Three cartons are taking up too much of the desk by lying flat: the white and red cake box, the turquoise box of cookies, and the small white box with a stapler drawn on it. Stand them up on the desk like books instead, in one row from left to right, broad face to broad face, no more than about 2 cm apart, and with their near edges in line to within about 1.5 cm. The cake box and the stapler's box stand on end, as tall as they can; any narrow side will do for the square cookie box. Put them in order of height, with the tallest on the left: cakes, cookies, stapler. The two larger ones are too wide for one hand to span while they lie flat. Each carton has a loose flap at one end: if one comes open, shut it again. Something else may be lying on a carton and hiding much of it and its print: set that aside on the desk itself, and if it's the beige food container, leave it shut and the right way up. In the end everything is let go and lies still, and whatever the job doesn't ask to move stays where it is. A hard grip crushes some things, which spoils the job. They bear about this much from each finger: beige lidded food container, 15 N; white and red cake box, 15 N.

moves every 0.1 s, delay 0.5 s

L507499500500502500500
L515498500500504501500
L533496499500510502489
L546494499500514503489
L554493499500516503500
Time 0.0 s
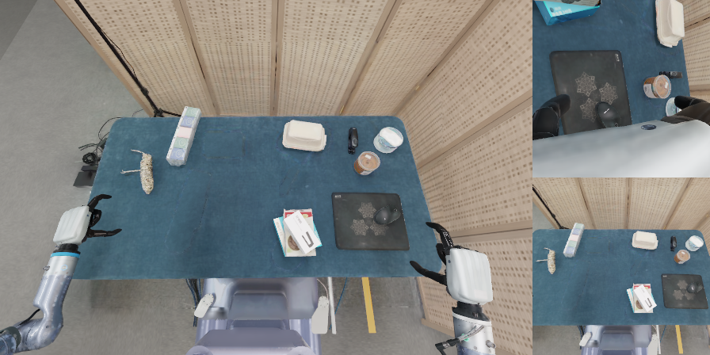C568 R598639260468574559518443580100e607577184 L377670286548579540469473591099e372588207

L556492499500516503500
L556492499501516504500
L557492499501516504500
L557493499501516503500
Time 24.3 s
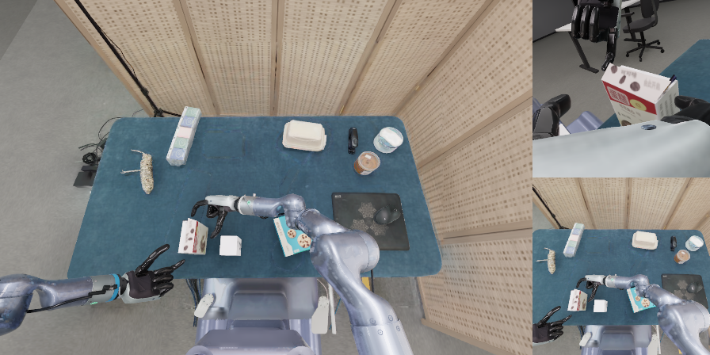C568 R455671278438522425431529566100e541594255 L437662254562522575515591461094e405550237

R555502497498506496500 L537505496494500499500
R555502496499505496500 L537506497496501499500
R556503493498505496500 L535508499497500500500
R555503492498504496500 L535508499
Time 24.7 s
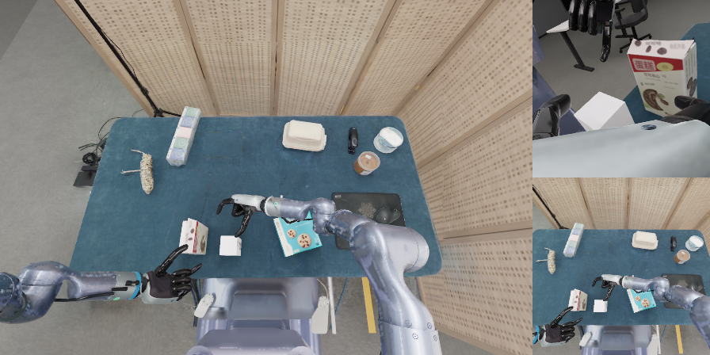C568 R478673279432525431440535572100e556586255 L452664253561530574518585450094e413550241

R554505490498504496500 L535509500500501501500
R554506489499503496500 L534511501
R554508488499503496500 L534512501502500501500
R554509488498503495500 L533513503504500502500
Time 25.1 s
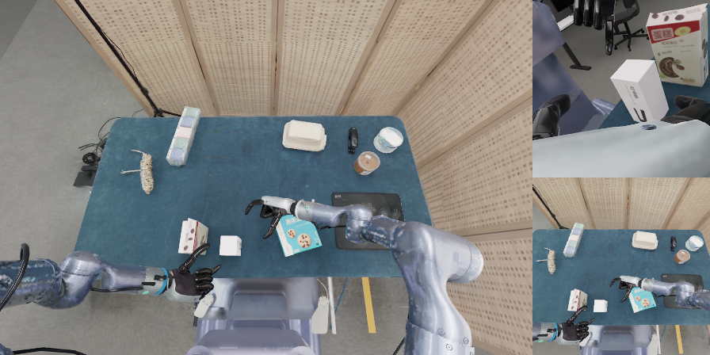C568 R500674277429528435447540575100e568581252 L466666253560533573519582447094e420552245

R554511487498503495500 L530515503504499502500
R553513487499502495500 L529516505501501502500
R531509492499501497500 L515511502501496502500
R530509492499502497500 L519509500506499502500e466556503
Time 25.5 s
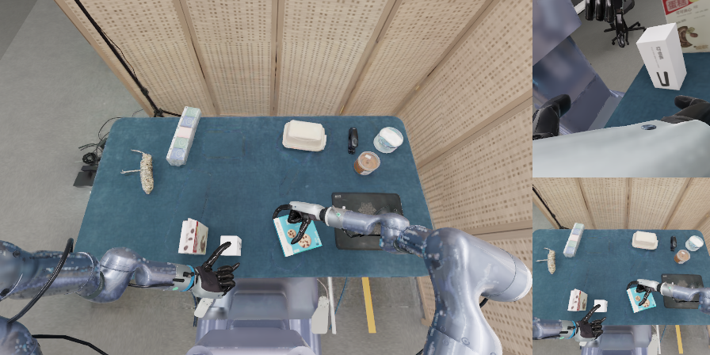C568 R522676273428531438453544576100e577580247 L480671255561531573517585450094e422559249

R539512489499502497500 L525514503510501502500e477565505
R549518485498502495500 L533511511512502501500e501556507
R542516486499501496500 L530509512510502501500
R532512490499501497500 L520511504506502502500
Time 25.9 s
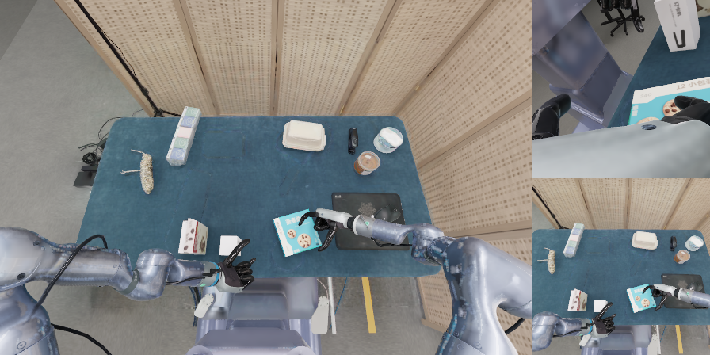C568 R539681269428534439458549577100e582581244 L489675257559532574516586451094e418570252

R527511491499502498500 L518508502505502501500
R516507494 L512505501504501500500
R510505495499500499500 L508502500503502500500
R504501498 L504501500
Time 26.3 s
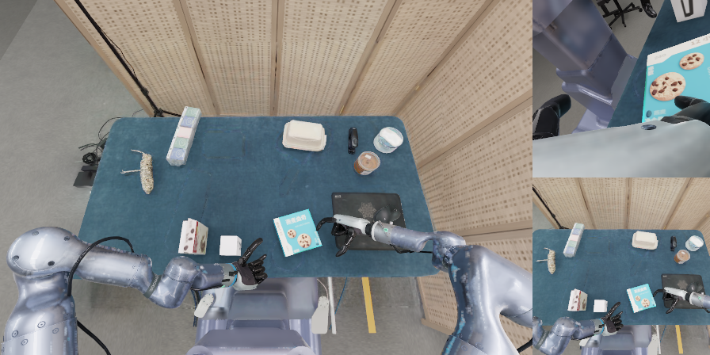C568 R557686264429538440463552577100e587586240 L500682260558525578512591461094e416589255

L502500500
L502500498
L502499499
L501499499
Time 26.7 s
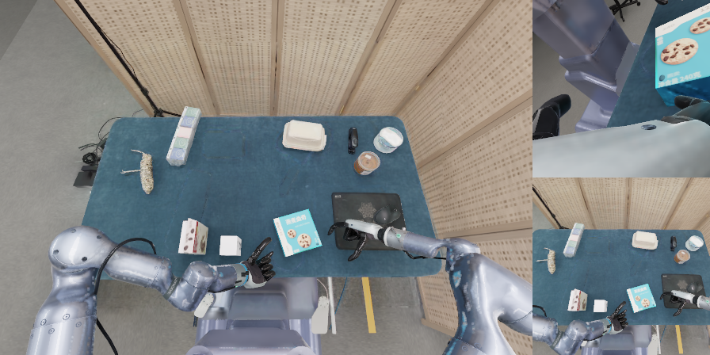C568 R563689262429539441464553577100e589589238 L503684260558522578511593465094e420594255

hold
hold
hold
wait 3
R499511500 L502511500
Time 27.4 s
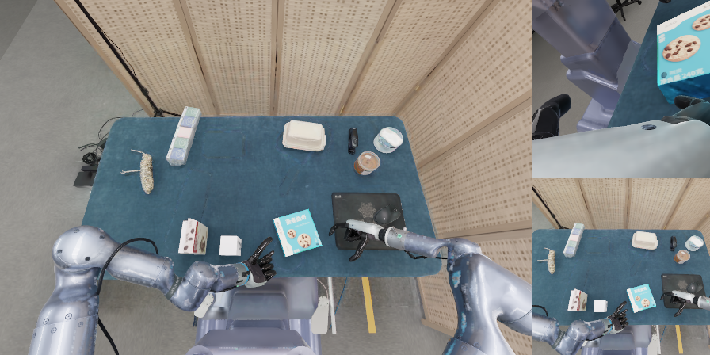C568 R563689262429539441464553577100e589591238 L504684261559522578511593466094e421595255

R498521500500501501500 L503523501
R494523499 L505526501
R492519500 L508522502
R488514500 L514514503
R486510498 L517509505
R486505497 L516503503
R487501499 L513501503
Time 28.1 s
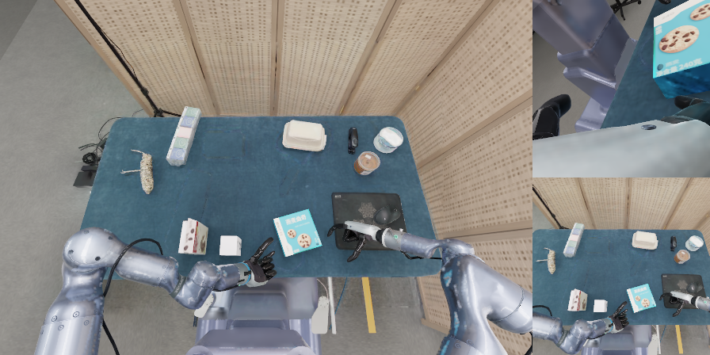C568 R562695261429538441464553577100e589595237 L505690261559522578510594466094e423599255

R489498500501500501500 L510499502
R490498500501500502500 L509497501500500499500
R491498499500499502500 L508496500500501498500
R490497498499499503500 L509495500500501497500
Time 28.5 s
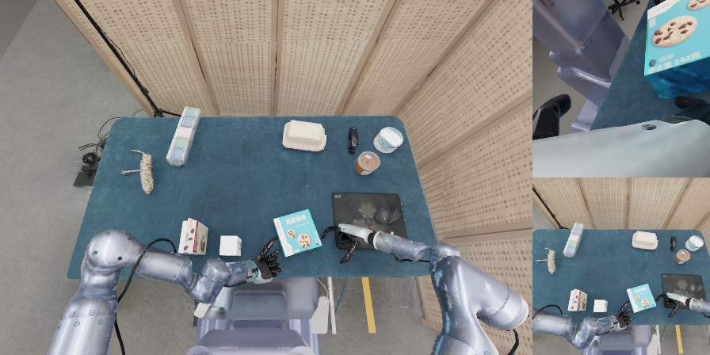C568 R558700260429538441464553577100e588598237 L511694262559522578510594466094e428603255

R490497498 L508495500
R491497498 L507495500
R491497498 L507495500
R491497498 L507495500
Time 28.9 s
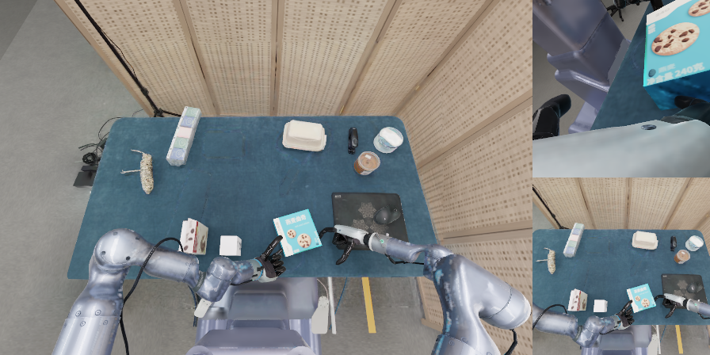C568 R555700260429538441464553577100e588597238 L513694263559522578510594466094e431603255

R491497498 L507495500
R491497498 L507495500
R491497498 L507495500
R491497498 L507495500
R491491498500499503500 L507489500
R490485498500499503500 L508483501499499497500
R490471499500500504500 L508469502497497497500
R489461499500501505500 L508458503497496497500
R487457502500501505500 L507454506496495497500
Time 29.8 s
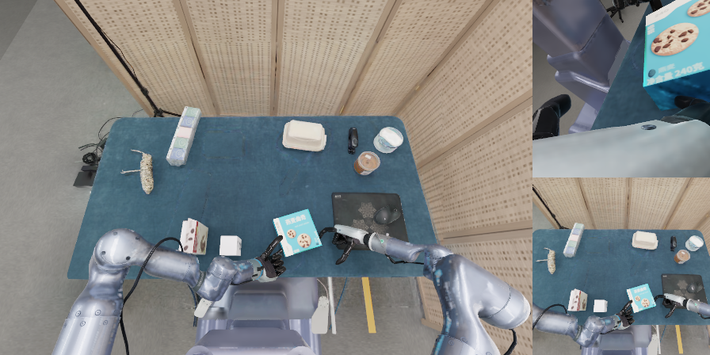C568 R555700260428537441464553577100e588596238 L513694263559522577510593466094e431601256

R484457503500501506500 L504455507496495497500
R480461508500501506500 L500459510496494496500
R478465510499501506500 L498463510496495496500
R472470515499501506500 L494468513496495496500
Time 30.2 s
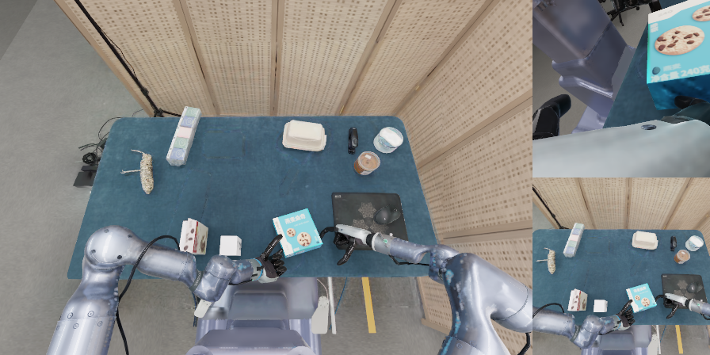C568 R555691260426536443465552578100e589589238 L513685263556524579512592463094e429595256

R469475517499501506500 L492471514496494495500
R463481521499501506500 L487477517495493495500e473492493
R460485524499501506500 L485481519496493496500
R454489525499501506500 L480486523496492496500
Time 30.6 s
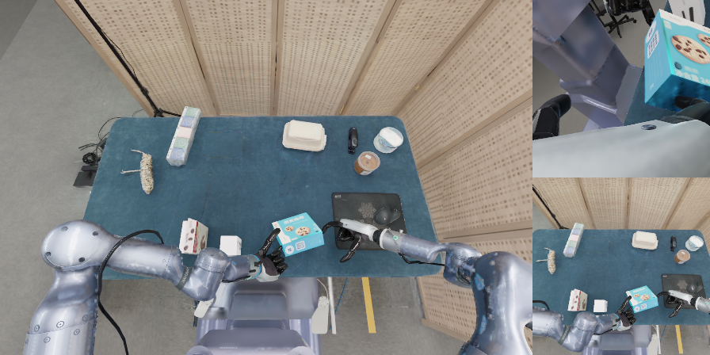C568 R551676263423532446466552579100e588577239 L509672267549529582516590458094e425582256

R452492525499500505500 L477488524496493496500
R450493525499500506500 L475490525496492497500
R449494524500500506500 L476490524496492497500
R449494522499500505500 L476490524497492497500
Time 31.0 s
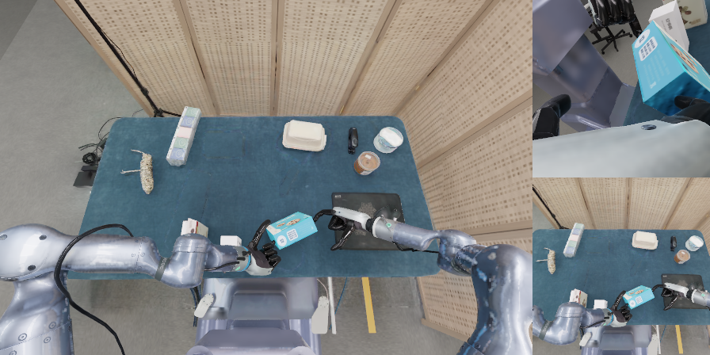C568 R541669273418528449468551580100e582573242 L501665271543534583521586454094e416576254

R448493521499500505500 L474491524497492497500
R446494519499500505500 L474491523497492497500e479508488
R446495517499501505500 L473491523497492497500
R445496515499500505500 L473492521497493497500
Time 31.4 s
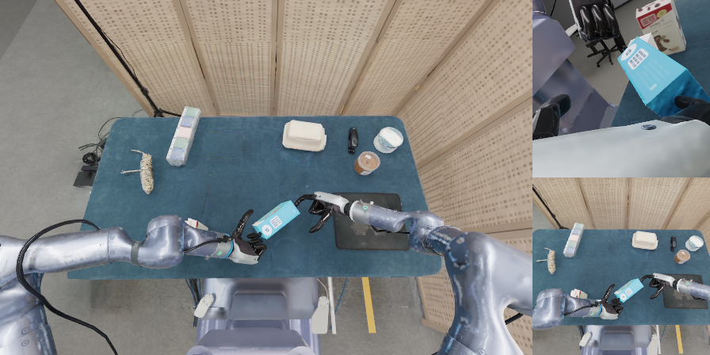C568 R523668287415523453469550581100e574574248 L488663279536541584526582449094e404577249

R445496514499500505500 L472492521497492497500
R444497511499500504500 L471493520497492497500
R445497510499501504500 L471493520497492497500
R444498508499501504500 L470494519497491498500
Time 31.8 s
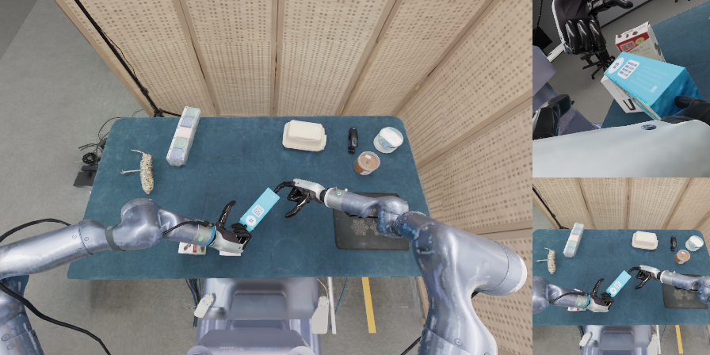C568 R507666296412519456470550581100e566576252 L477662285530545584530579446094e397579245

R444498507499501504500 L470493519497492498500
R447498504499500504500 L472494517498493498500
R452499502499500504500 L474495516498493498500
R460500498499499503500 L480495514499494498500
